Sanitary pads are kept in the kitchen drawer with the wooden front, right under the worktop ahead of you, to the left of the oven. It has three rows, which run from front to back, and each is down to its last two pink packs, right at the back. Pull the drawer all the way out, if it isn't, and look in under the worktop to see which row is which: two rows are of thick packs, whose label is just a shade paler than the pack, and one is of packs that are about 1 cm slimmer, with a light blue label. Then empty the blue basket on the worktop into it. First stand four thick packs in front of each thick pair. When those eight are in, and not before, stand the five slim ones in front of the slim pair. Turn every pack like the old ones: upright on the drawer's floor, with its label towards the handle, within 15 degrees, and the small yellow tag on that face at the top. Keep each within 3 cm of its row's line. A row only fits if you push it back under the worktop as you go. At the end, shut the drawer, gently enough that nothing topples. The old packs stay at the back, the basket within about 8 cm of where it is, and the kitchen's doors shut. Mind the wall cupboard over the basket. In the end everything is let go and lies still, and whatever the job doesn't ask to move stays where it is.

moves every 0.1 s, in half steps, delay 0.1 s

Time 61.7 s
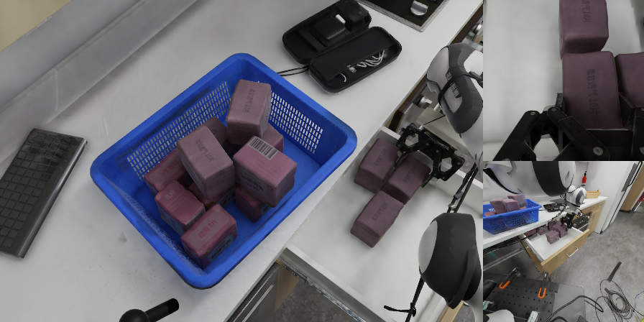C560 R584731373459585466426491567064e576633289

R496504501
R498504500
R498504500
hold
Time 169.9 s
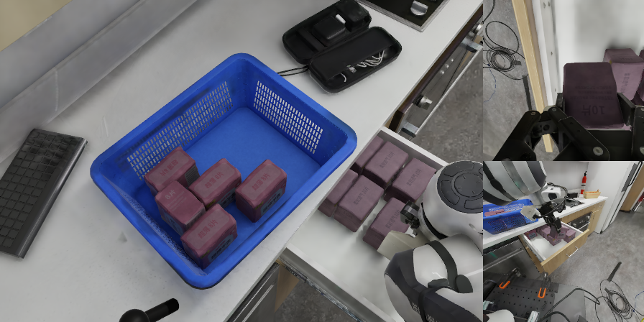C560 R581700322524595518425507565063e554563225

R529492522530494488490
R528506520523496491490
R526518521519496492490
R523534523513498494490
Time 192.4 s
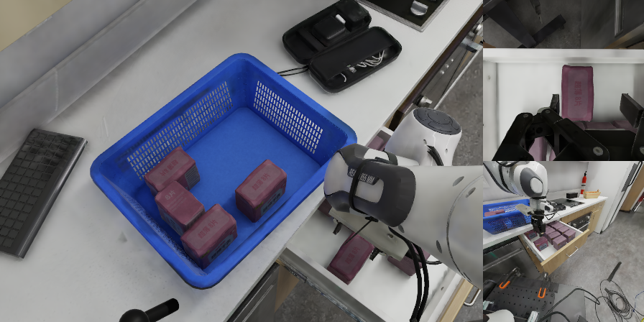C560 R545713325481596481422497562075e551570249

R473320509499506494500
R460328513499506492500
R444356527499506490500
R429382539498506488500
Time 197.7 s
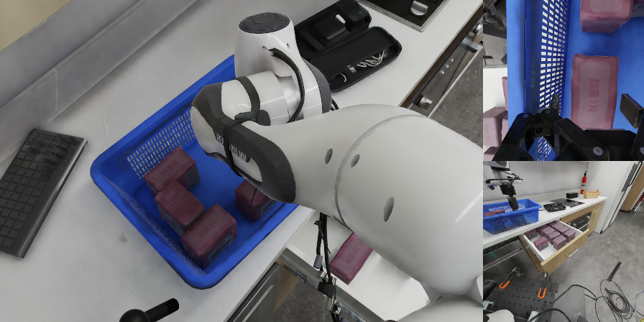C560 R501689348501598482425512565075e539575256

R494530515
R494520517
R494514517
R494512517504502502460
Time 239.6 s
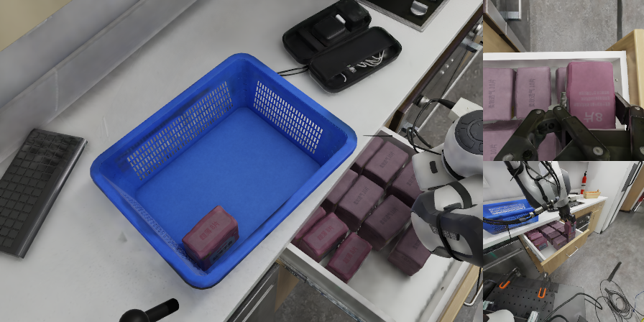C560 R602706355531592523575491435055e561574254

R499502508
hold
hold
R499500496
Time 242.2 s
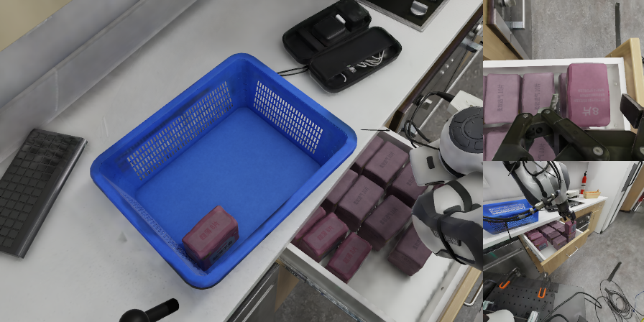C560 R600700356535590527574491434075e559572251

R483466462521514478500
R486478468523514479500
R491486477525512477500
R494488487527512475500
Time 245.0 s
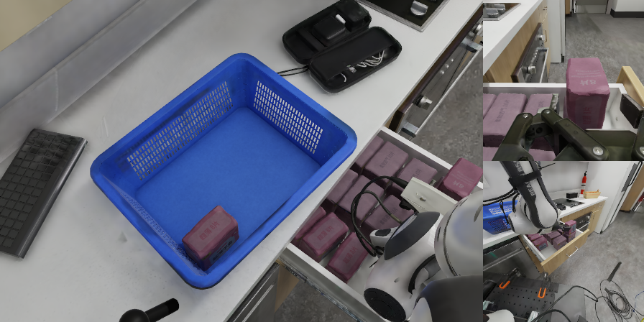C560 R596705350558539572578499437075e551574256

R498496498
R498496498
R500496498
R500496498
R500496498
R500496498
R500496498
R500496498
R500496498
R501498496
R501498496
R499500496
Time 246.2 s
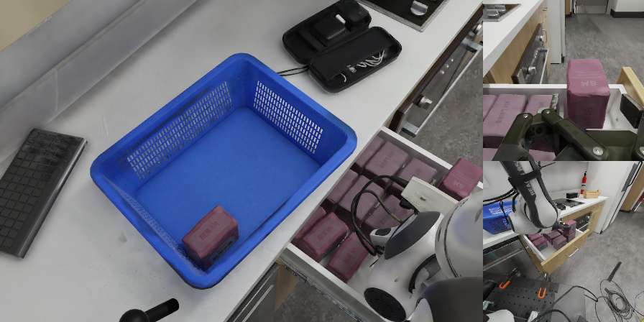C560 R596705350558538572578500437075e551574255

R499500496
R499502496
R500508498
R502516500500504502500
R507526507
R510536513
R516548520
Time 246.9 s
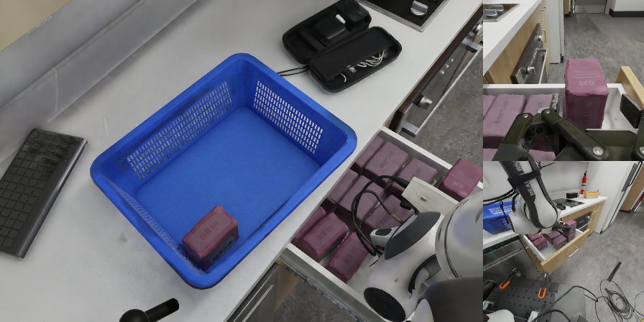C560 R597705350559539571577500437075e551574256

R519556529
R518558535
R518558536
R512548534
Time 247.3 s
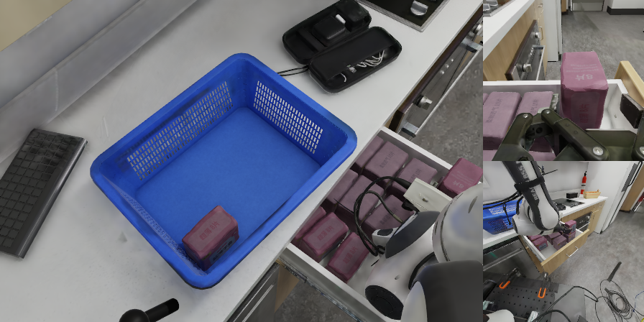C560 R599709351560540570576500435075e551576259

R508540531
R505528527
R503522523
R502516518502496498460
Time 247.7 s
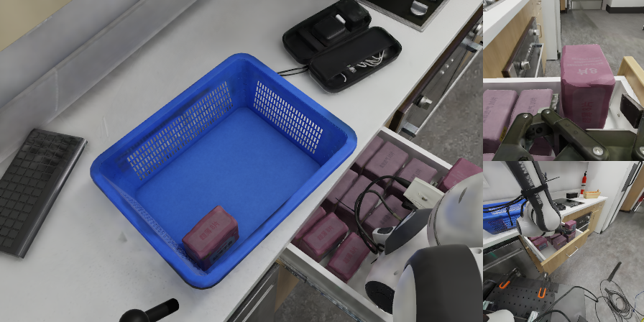C560 R600713352560540569576499435075e551579263

R500514516502496498460
R500514516502496498460
R500512516502496498460
R496494514502498500460
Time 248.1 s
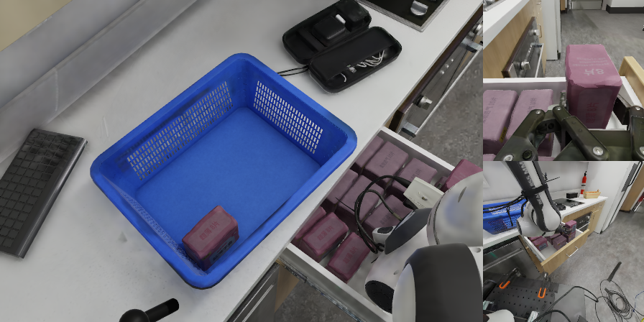C560 R600713353560540569576499435054e551579263

R495476511500500502460
R482466502489512509460
R471460490480524516460
R454460480469530524490
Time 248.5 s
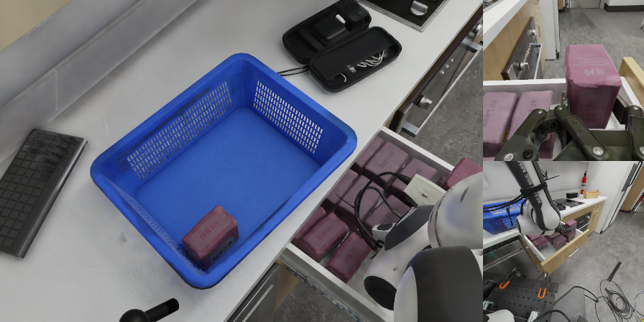C560 R600712352562542566573500432052e551578262

R440462476466532530490
R433470469463526536490
R432478463463522538490
R433482455463514540490
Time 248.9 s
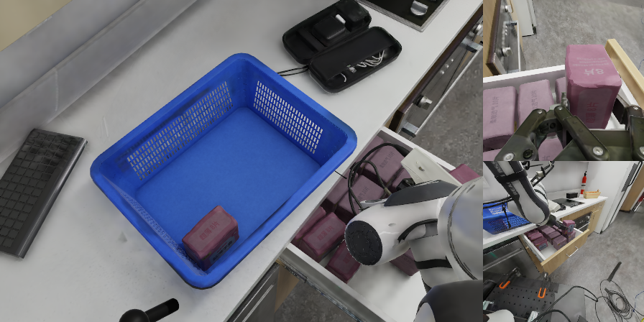C560 R593707348564562545560497420052e551573254

R432484447462508542490
R433482437464500542490
R436480431466494542490
R441478428469488540490
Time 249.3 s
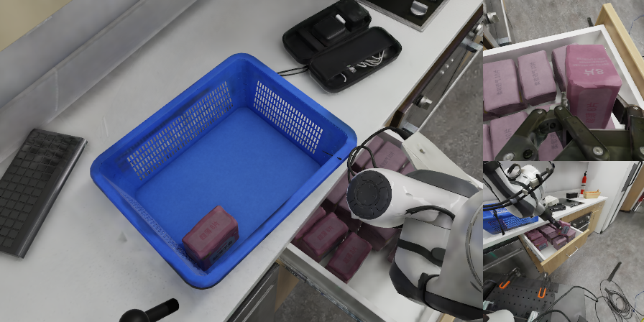C560 R583706341552581527555492417052e551569247

R441478428471486541490
R441478428473482539490
R441478428475480539490
R441478422475476541490
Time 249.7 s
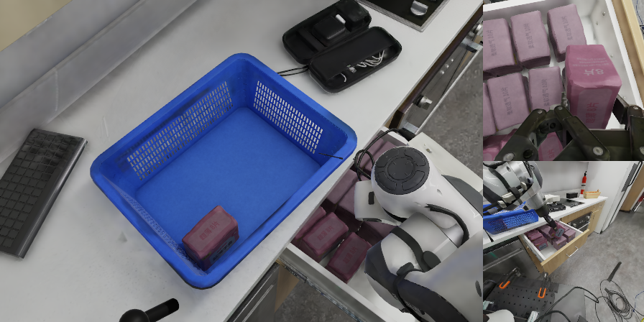C560 R575704332534593514560490421052e552565237

R442478414472476543490
R443478406470474543490
R440476404470474545490
R441484412473476541490
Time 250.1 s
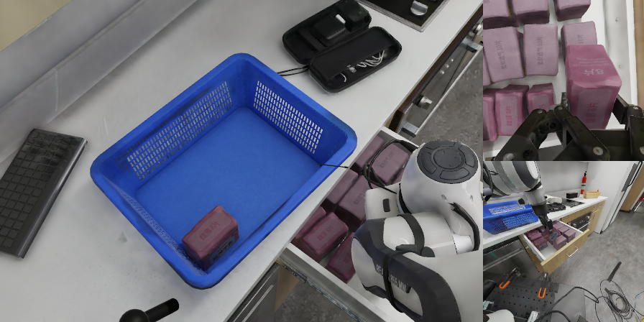C560 R568702320512599502569493428052e552563229

R447492421477478539490
R463506445484484528490
R474520464489488521490
R482516482495492511490
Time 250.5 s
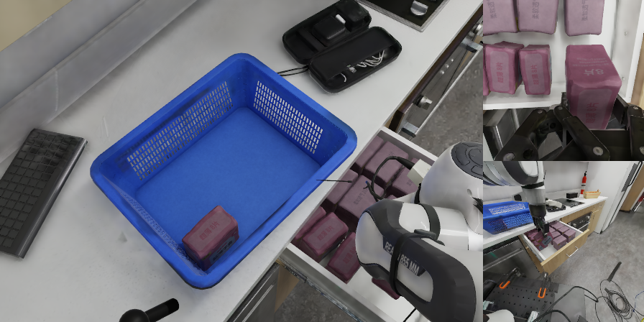C560 R562702310497600492576497435052e553562224

R487512492497496508490
R490506499497498506490
R492504503
R494504503
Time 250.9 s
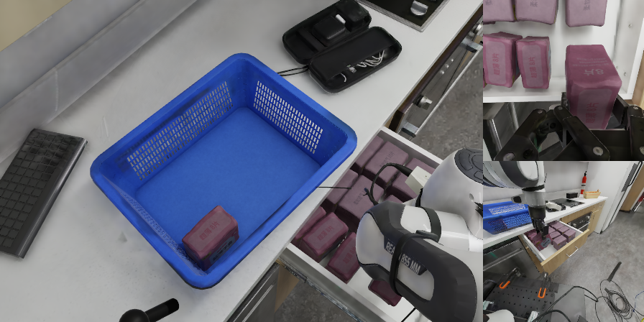C560 R561704307493599490577499437052e553562224

R494504503
R496502503
R498502504
R499500504
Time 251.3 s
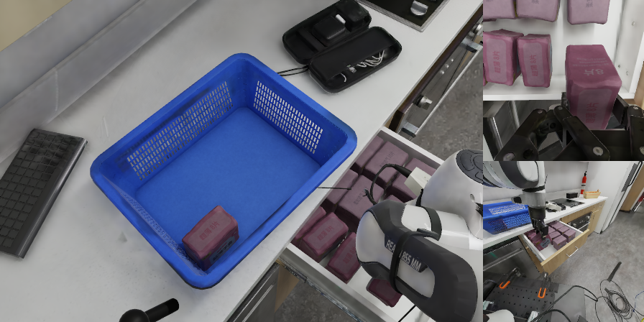C560 R560704307492599489578500437052e553562224

R501498506
R501498506
R501498504
hold
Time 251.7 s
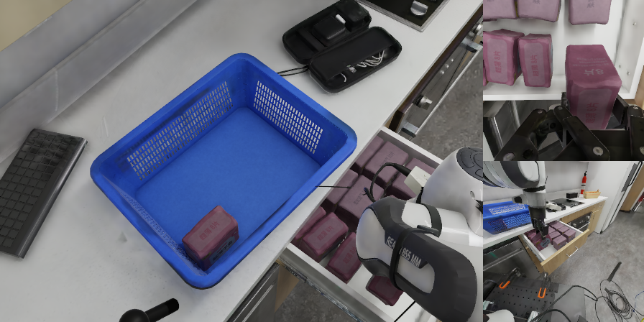C560 R560704308491599489578500437052e553562225

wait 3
R502512502498500500490
R505524507494500501490
R507546509492500503490
R509562511492500503490
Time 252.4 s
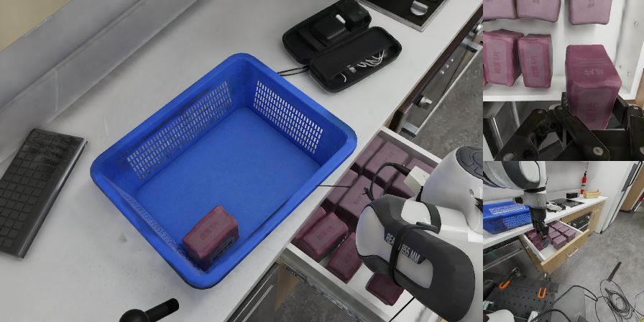C560 R560705308491599488578499437052e553563227

R507578509
R507588511
R506590513
R504588513
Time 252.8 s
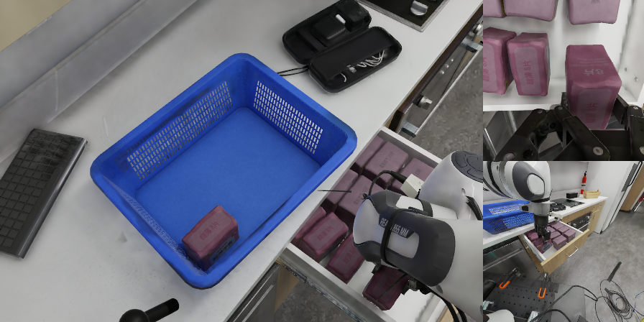C560 R560715308488598483577498437052e552565237

R493576521
R479564526
R461544535
R447528540e497520538
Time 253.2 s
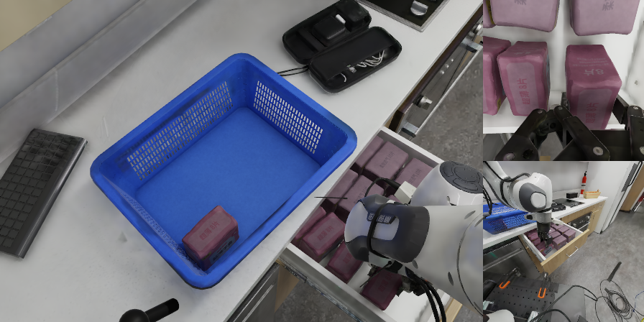C560 R560725310489598483578498437052e550569248

R445518539e501514526
R449512534
R469508518
R485506506
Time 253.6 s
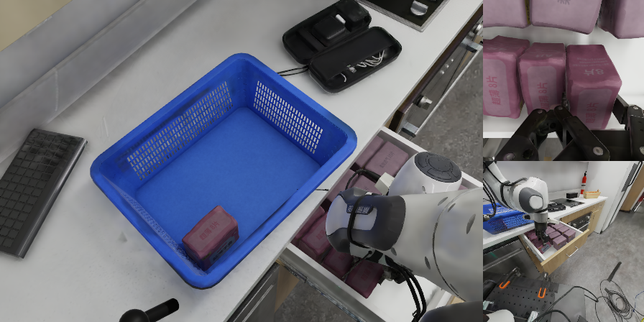C560 R553727316489598484579499438052e549572252

R494506499
R499506496
R499504496
R499504496
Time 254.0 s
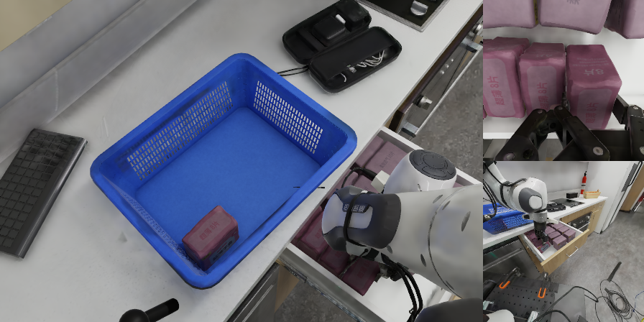C560 R552727317489598484579499438052e549572253

R499504496
R499504496
R499504496
R499504496
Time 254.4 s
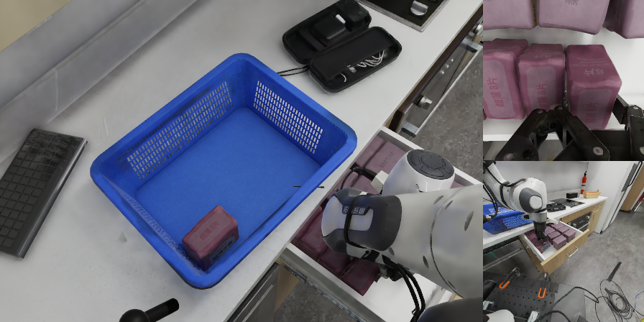C560 R552727317490598484578498437052e550572253

R499504496
R499502496
R499502496
R499502496
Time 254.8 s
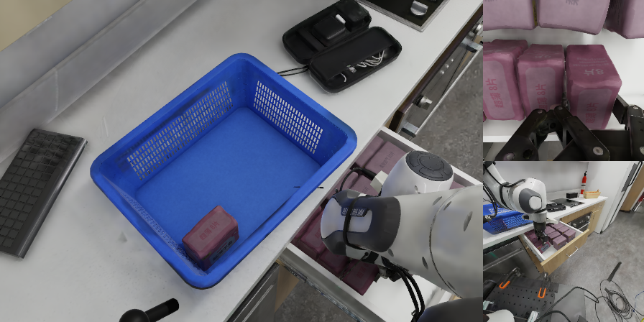C560 R552727317490598485578498437052e550572253

R499500496
R499500496
R499500496500500500514
R499500496500500500514
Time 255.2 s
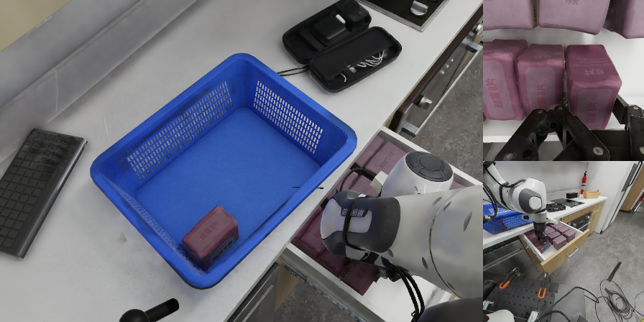C560 R552727317490598485578498437052e550572253

R499498496500500500514
R500496500500500500509
R505472511
R506450517
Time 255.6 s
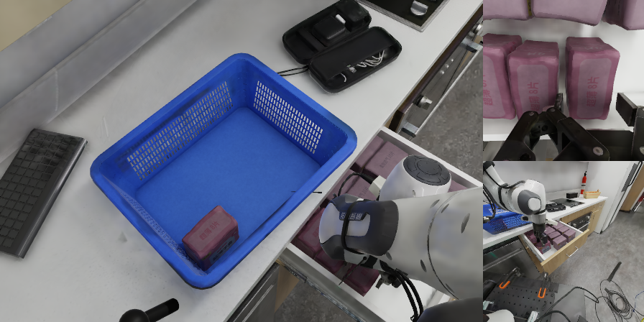C560 R551728315490598484578497437066e550572253

R508418519
R508390517e512462419
R510366515500502500508
R514350514500504500508
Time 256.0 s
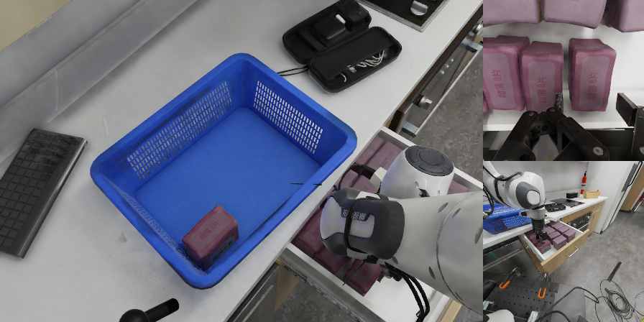C560 R550721317490598485578498437067e550569247

R516330514500508500507
R512316516500510498500
R506306519502524496500
R499300522503536492500
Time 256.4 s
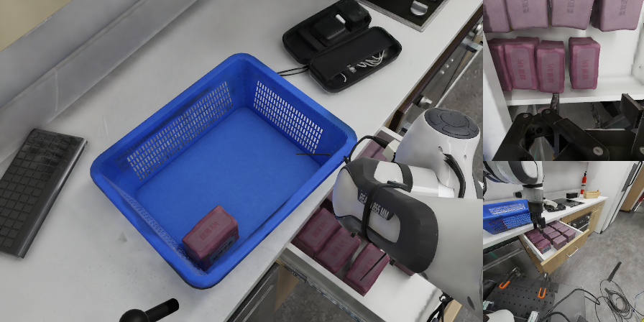C560 R551702320490598486576498435075e551565235

R487326525505560489500
R478354528506580483500
R468404526504594480500
R463440526501600478500
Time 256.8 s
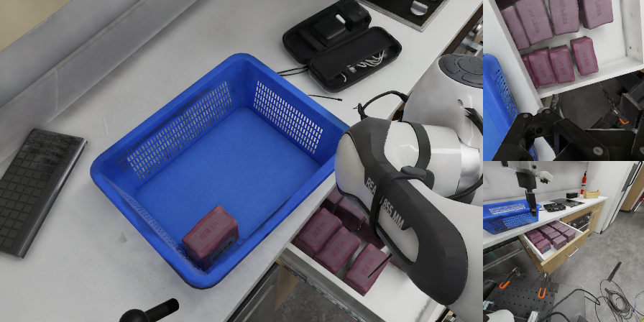C560 R548675325493600493551497414075e549562220

R459470525499602478500
R456484527497604477500
R452492530497604479500
R445498533495604479500
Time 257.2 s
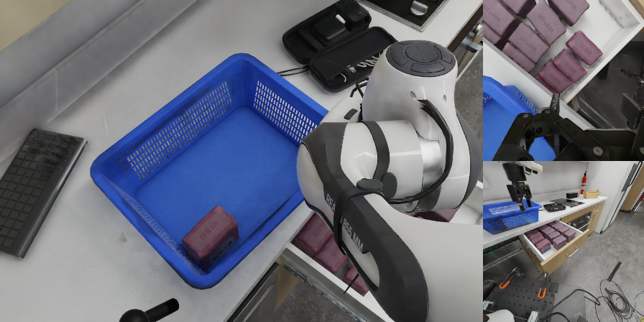C560 R540671327502600496500496400075e546562218

R437498534493604479500
R427496535491604479500
R415490534491604479500
R403486532491602479500
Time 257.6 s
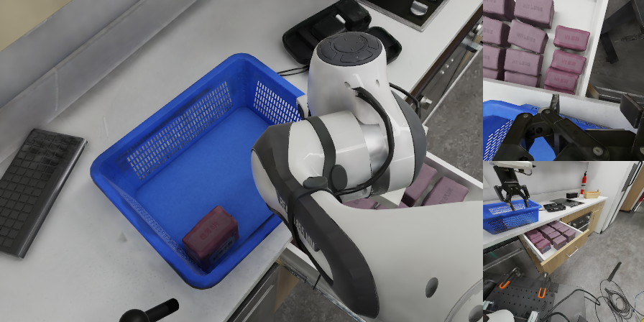C560 R529672329509599491449497414075e544563225

R390482528491600477500
R380480525489600476500
R374484520487602476500
R375488518485604476500
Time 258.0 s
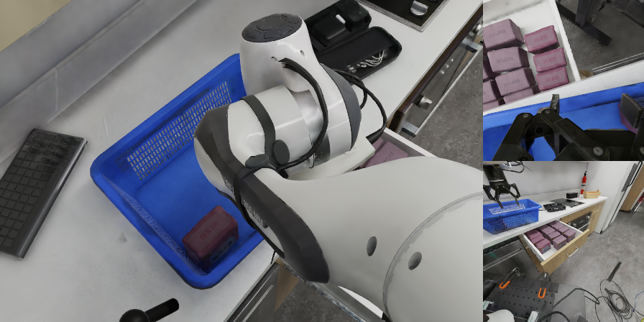C560 R511670330513598483413503451075e542565235

R377500513480610479500
R380512509478614481500
R387524502477614487500
R394530497475612491500
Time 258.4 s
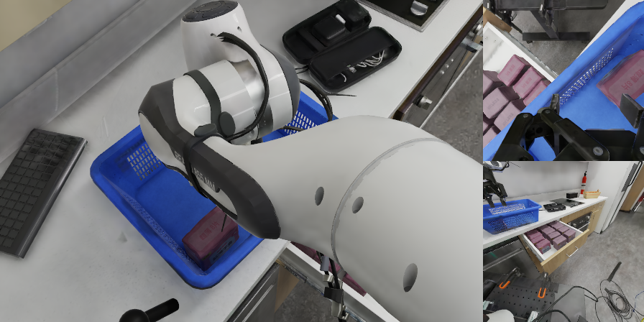C560 R492671329510595471401512504075e539570247

R412532495476600495500
R428532493480586497500
R452530496486562498500
R468528502492542499500
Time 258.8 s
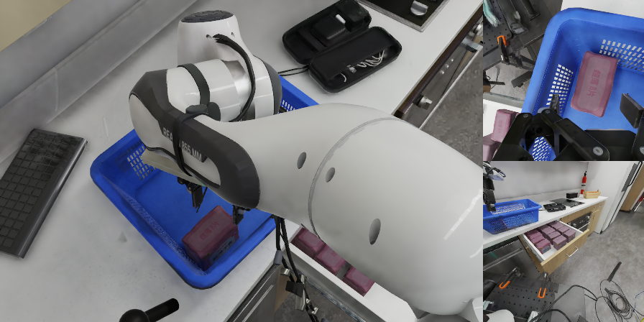C560 R479677326496592460415518549075e537574254

R483520504496524501500
R491512505498514502500
R497504506498508502500
R497500508499506504500
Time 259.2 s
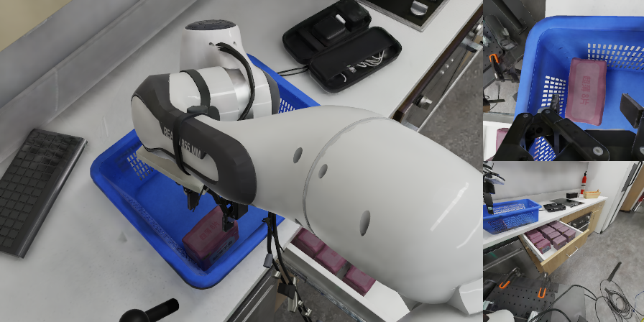C560 R476680325492591458422520559075e536575256

R497500508499506504500
R499500508499504504500
R499500506
R499498504
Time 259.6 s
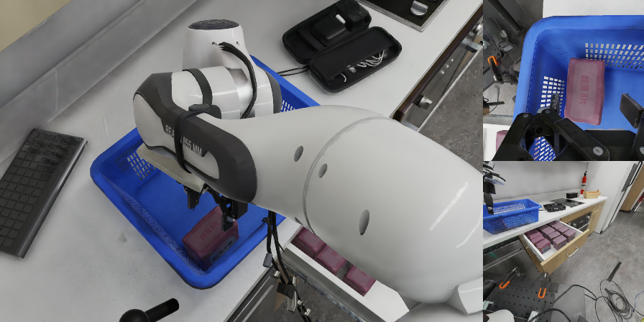C560 R476681326491590458423520560075e536575256

hold
hold
hold
hold
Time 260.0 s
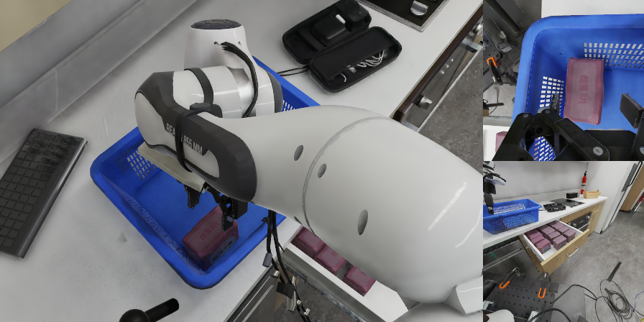C560 R476681326490590458423520561075e536576256

hold
hold
hold
hold
hold
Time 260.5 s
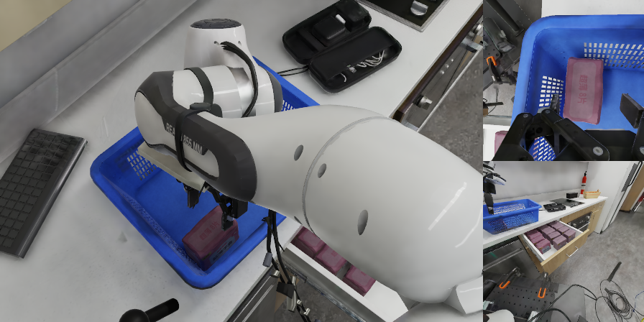C560 R476681326490590458423519560075e536576256

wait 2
R502510498
R502518496498504500500
R503532492
R502546488
R502558486
R500564482
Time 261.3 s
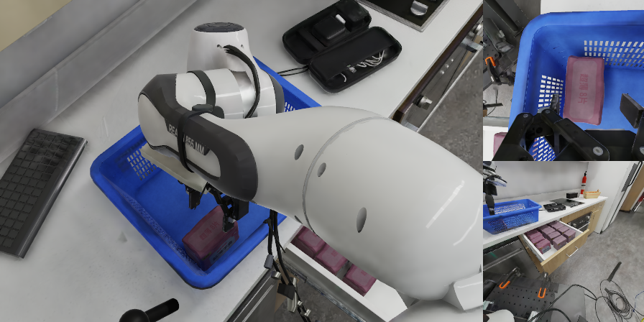C560 R476683326489590458423519561075e536576257

R500562482
R500558482
R502542486
R502530488
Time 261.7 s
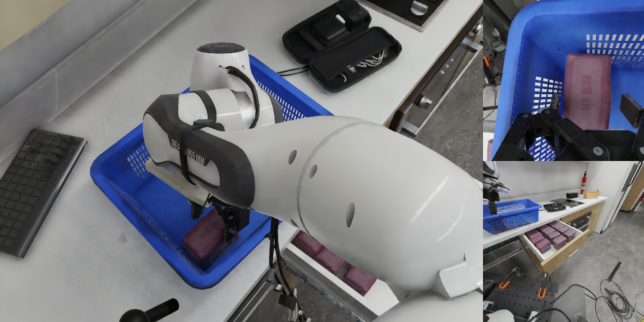C560 R476691324489590458424520561075e536577258

R501518492
R501512494
R499508496502500500460
R499506496502500500460
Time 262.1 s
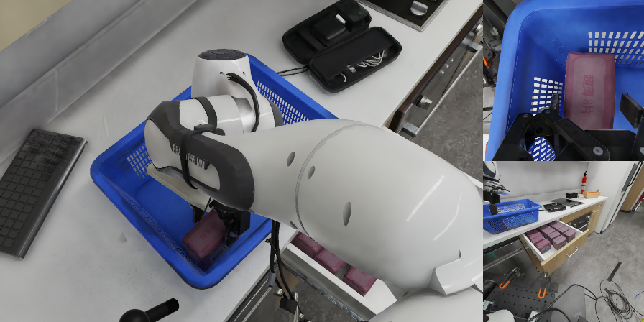C560 R476693324489590458424520561075e536577258

R501504496502500500460
R501502496500500500460
R501482496500500500460
R501464496500500500460
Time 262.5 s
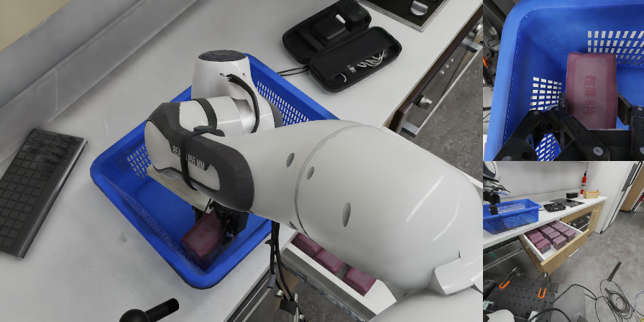C560 R476693324489590458424519562058e536577258

R502436496500500500460
R503412494
R509380493
R515360490
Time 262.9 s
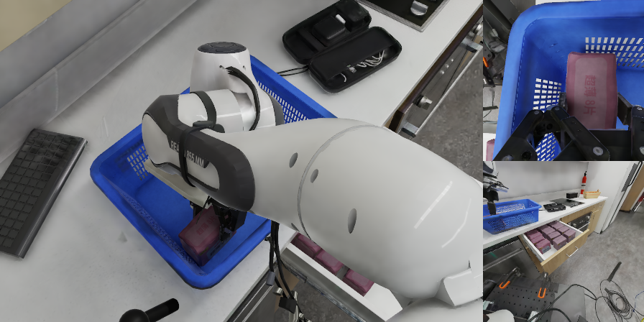C560 R476687324488591459424518562058e536575256

R533348490
R550344490498502500490
R582364490498502504490
R606386487497502506490
